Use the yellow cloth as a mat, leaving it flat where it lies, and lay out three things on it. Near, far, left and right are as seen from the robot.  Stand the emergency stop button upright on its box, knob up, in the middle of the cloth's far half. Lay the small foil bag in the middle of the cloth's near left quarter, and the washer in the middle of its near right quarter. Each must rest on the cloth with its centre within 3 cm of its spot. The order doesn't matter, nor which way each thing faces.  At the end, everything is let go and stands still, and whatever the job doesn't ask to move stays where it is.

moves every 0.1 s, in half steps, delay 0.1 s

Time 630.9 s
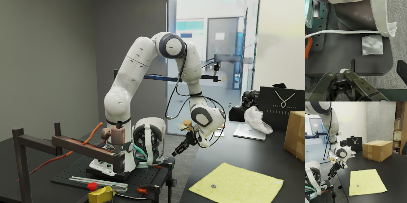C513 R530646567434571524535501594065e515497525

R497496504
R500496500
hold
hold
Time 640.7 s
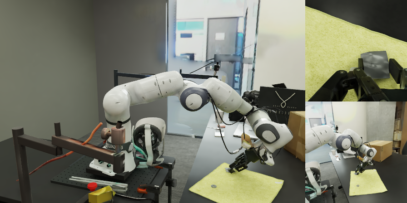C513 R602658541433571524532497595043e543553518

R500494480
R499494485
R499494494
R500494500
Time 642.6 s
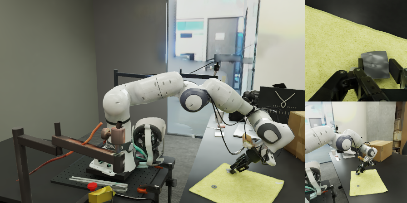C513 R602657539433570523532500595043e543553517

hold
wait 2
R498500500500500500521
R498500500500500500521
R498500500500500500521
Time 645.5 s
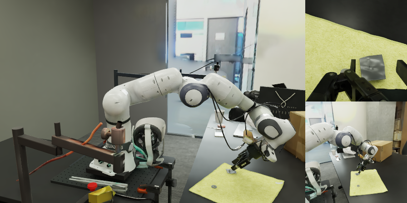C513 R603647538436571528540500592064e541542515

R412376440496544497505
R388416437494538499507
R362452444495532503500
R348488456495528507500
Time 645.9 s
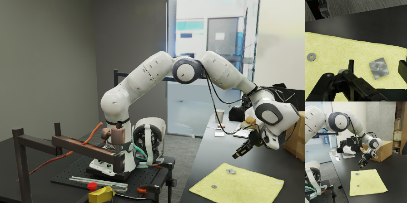C513 R594630525446574539559500581071e531517509

R384506479497520504500
R406498480496518499500
R421488474497518495500
R422482462497518493500
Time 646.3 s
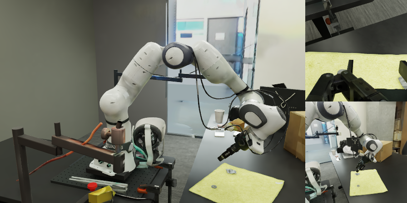C513 R580632521448574542566504575071e523506507

R441480470499514494500
R441478468499514494500
R439480466500516492500
R434482461498518491500
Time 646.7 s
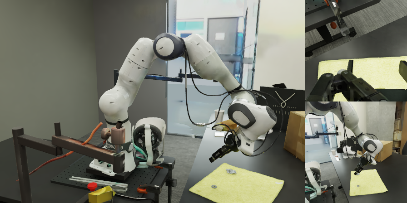C513 R570630514452576545573505569071e516498506

R449484470500512492500
R447482467500512490500
R446482465498514489500
R439484459498516489500
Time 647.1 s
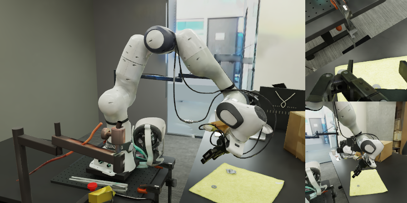C513 R560629507458578547579506562071e508492505

R453484468500512492500
R452482466500512492506
R450482462498514489506
R443482456496516489505
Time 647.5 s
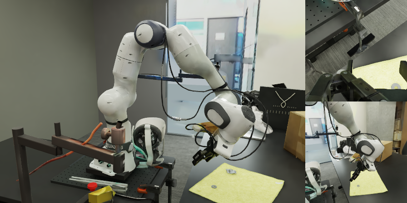C513 R550628501463579549584506554077e500488504

R458484465498512489500
R454482462498512489500
R453482458498512491500
R446482451496514491500
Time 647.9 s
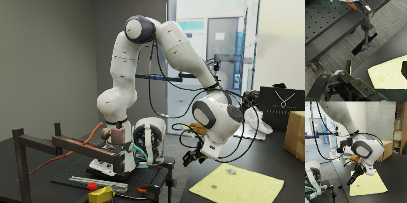C513 R539627494470581551589505545077e492484504

R459484457496510491500
R454482454496510491500
R449482449494510491500
R440482441493510493500
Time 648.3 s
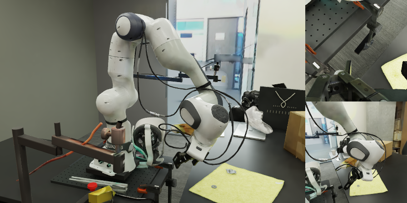C513 R532627490476582553593503537077e486482503

R453484448493506495500
R449484447493506495500
R444484444491506494500
R433484438491508494500
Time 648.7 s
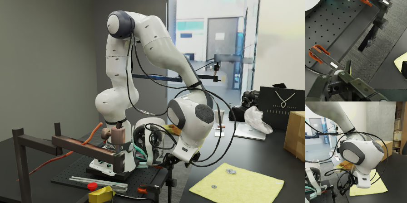C513 R523626484482583553596503529077e479480504

R447484447491506494500
R443484448491508494506
R439484447491508494506
R428484443491510494505
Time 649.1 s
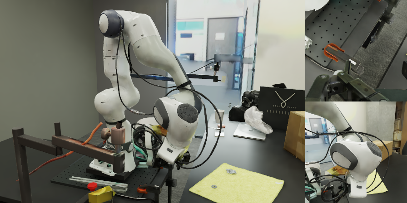C513 R511625478488584552598502520084e471478505

R446484451491506494500
R443484450493516495500
R437484449493526496500
R448486455492522498500
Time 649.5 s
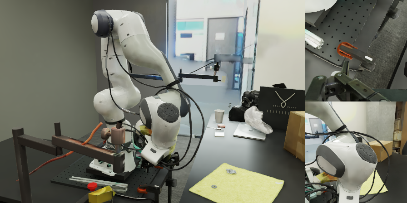C513 R504625474495585553599500510084e465478506

R436486453494528501500
R430486454494536501500
R416488453493542503500
R405488453493548503500
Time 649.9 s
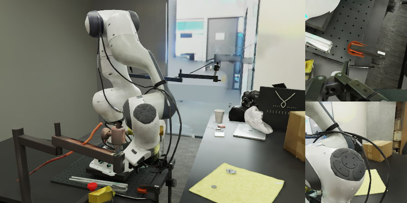C513 R494624471506585553600499492084e459477508

R430486460493534505500
R430486462493532505500
R426488463493534505500
R428490463493530507500
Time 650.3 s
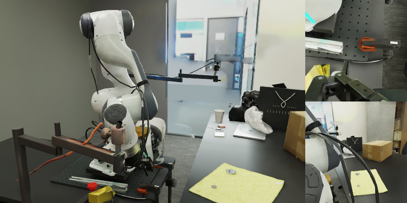C513 R483624469516585551596499472084e453477512

R415492465495534505500
R407492465495538505500
R417492465495532507500
R413494467495536507500
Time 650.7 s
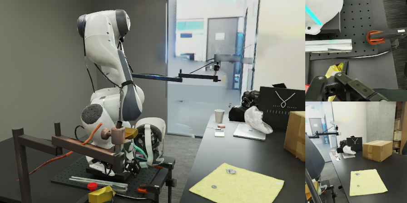C513 R473625468526585547589498454084e449477515

R412496469496540507500
R406498471496546507500
R401498474496550507500
R402500479496550509500
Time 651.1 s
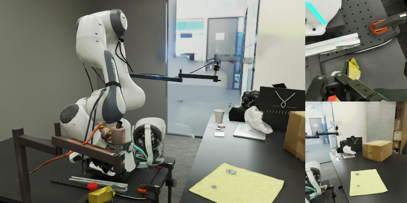C513 R463626467536585540576498435084e447478518

R410498480498544510500
R422498481498538510500
R432496481498530508500
R438496482498524508500
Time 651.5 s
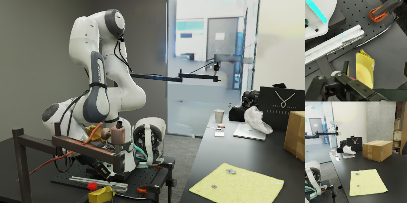C513 R454627467544585530559499419084e445478520

R445496481498518508500
R449496482498516508500
R451496480498514508500
R451496480498514508500
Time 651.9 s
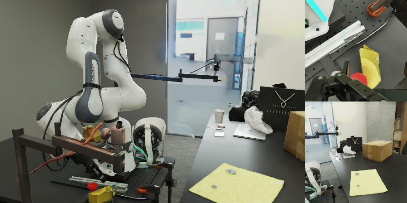C513 R451627467546585527552499415084e444478521

R449496480498514508500
R453494481498512508500
R459494482498508508500
R463494481500506508500
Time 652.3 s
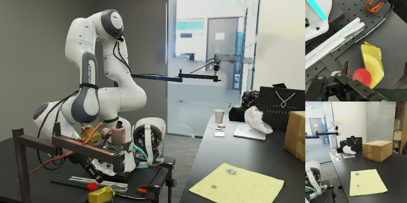C513 R449628467547585524548499412084e444478522

R467492479500504508500
R467492479498502508500
R467492479498502508500
R469492482499500506500
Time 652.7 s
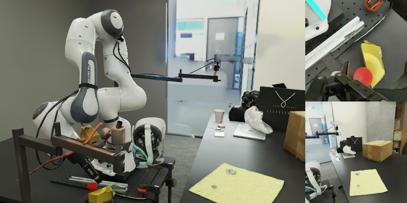C513 R448628467546585523547499411084e444478522

R474492487
R481496492
R490498500
R497500506
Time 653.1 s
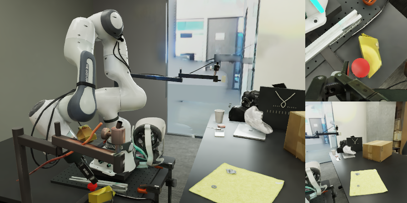C513 R444627464545587521546498411084e444478522

R500502508
R501500506
R501500504
hold
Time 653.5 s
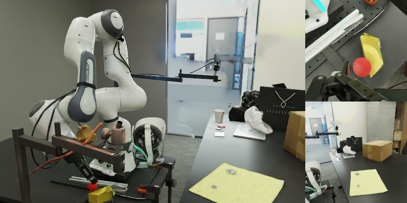C513 R444627465544587524547500412084e445478521

hold
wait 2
R515520505
R530540512500502498500
R545564519
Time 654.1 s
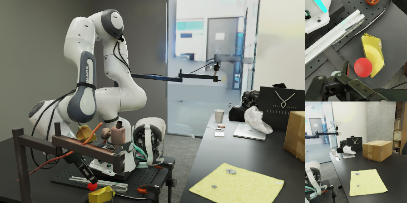C513 R446628466545586524546501411084e446478517

R551580520
R535570519
R522568521
R515564517
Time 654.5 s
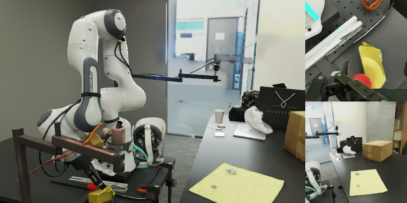C513 R453636468547585525546501411084e449478508

R515560515
R505550515
R501546516499498506500
R500540512497498506500
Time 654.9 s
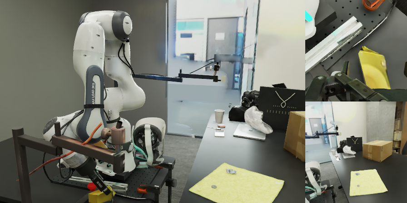C513 R456642470548584525546501411084e456480496

R499536506497498506500
R497532504497498506500
R494526501496498507500
R492520498495500505500
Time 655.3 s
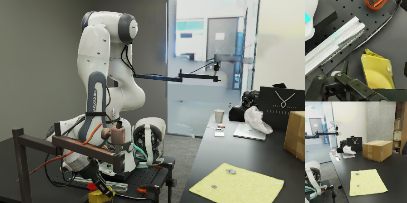C513 R458645471548584526546501411084e460482490

R490514498495500505500
R491510496495500505494
R491508496495500505494
R491508494493500505484
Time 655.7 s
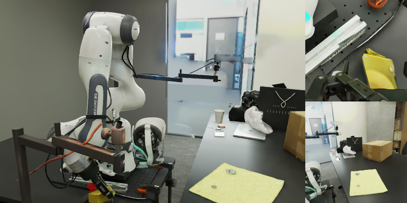C513 R457646471547584526546501411077e461482488

R491506494495500505489
R494502499497500504482
R500500500500500500490
R500500500500500500492
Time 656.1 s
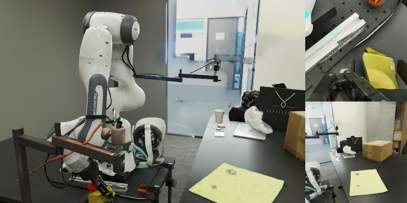C513 R457646470547585525546500411057e461482488

hold
hold
hold
R500494500500500500460
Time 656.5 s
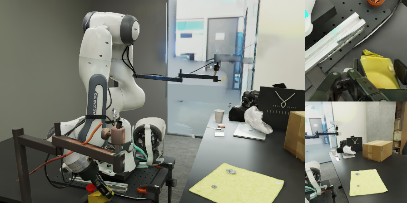C513 R457646470547585525546500411057e461482488

R500488498500500500460
R499474496500500500460
R497460493500500500460
R497434483500498500460
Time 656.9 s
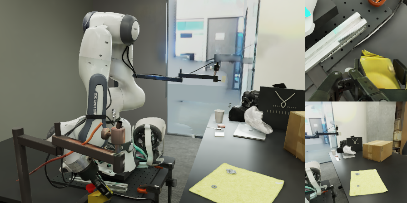C513 R455645471545585527548502412054e459481492

R503410472496498497460
R521388463495496495490
R532374459493496493490
R548384465494484491490
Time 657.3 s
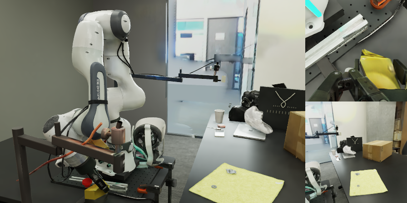C513 R455634467542585531554504416054e450479507

R554400472493474493490
R565428482496462497490
R569448493500454502490
R578466499503450505490
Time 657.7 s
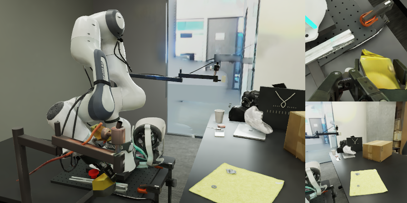C513 R466623463540585535569498428054e445478520

R583476502505446505490
R557482501505462505490
R557484501503462505490
R559486499504460503490
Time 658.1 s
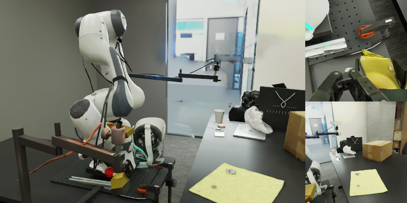C513 R476621464530585542583499444054e447478518

R573486500504452501490
R584486500504448501490
R587490501506446501490
R587492503506444503490
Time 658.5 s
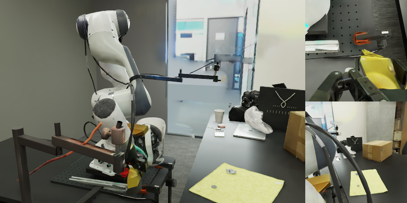C513 R490620464517586549595499469054e453477512

R589494505506452503490
R588494507506460503490
R570494506504472501490
R570494508504480501490
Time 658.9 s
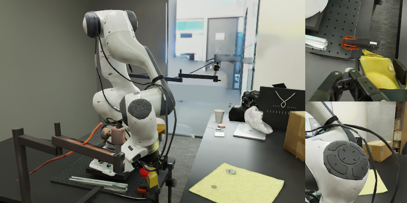C513 R502621466506586551599500487054e460477507

R574494508504484501490
R584492510504484501490
R566492507504488501490
R569494512504488501490
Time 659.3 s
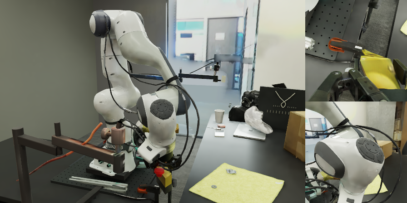C513 R514621468502586552600500497054e468478505

R573496514504490501490
R584496517504488501490
R567494513504490503490
R571496514504490503490
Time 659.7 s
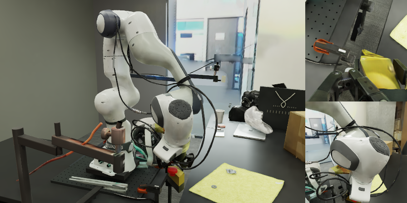C513 R525622471499586552600499503054e474479503

R574498517504490503490
R584496519504490503490
R568496515504492503490
R572496516503492505490
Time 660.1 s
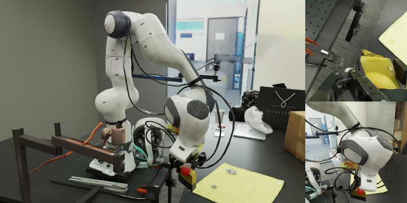C513 R535623474497586552600498509054e481480502

R574496517503492505490
R586494519503490505490
R570494516503494505490
R572494516503492507490
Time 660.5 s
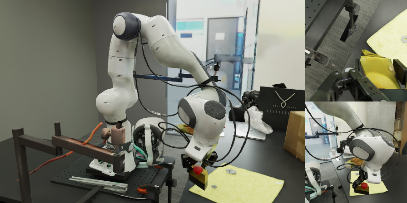C513 R548624478493585551599498517054e489483501

R576496517503492507490
R586494517503492505490
R571494514503494505490
R573494514501494504490
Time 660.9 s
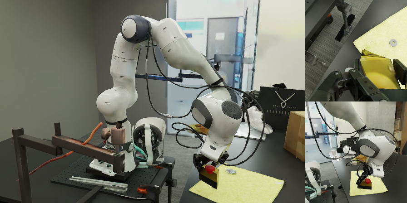C513 R558625481490585551597498522054e495486501

R577496515501492506490
R586494517501492506490
R571492512503494507490
R575494513503494507490
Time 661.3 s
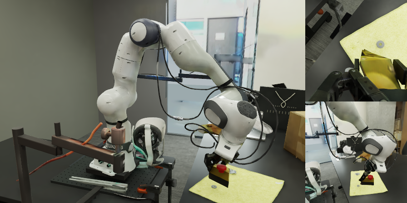C513 R569626485487586550596498528054e502489501

R577496513503492507490
R587496515501492504490
R571494512501494506490
R573496512501494506490
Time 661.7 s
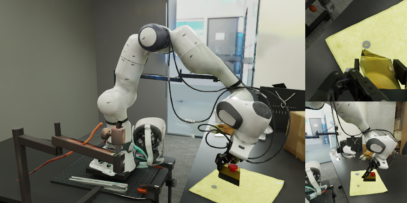C513 R580627488484585550594498534054e509494501

R575496515501494506490
R585496515499494506490
R567496509499496506490
R571498512498498508490
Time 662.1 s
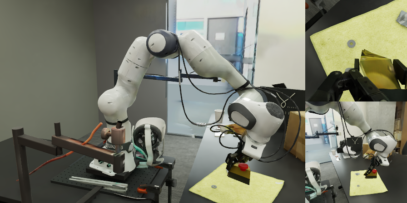C513 R591628493482585549592497538054e516500501

R573502514498500508490
R582502516498502508490
R565500511498502508490
R567510511499504506490
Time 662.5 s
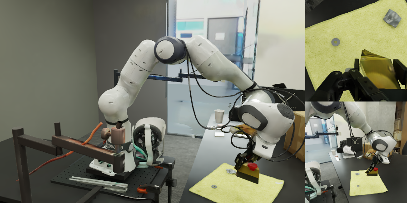C513 R602631497481585549592498540054e522506501

R567520511499504506490
R571528514499504506490
R555520509499504506490
R536528501499504506490
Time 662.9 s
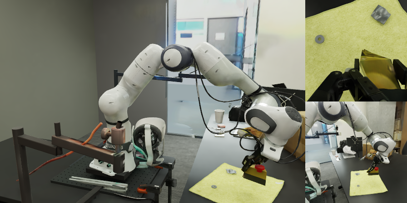C513 R610636501481585549592498540054e527513501

R522530494499506506490
R513530488499506506490
R509520487499506506490
R509514485499506504490
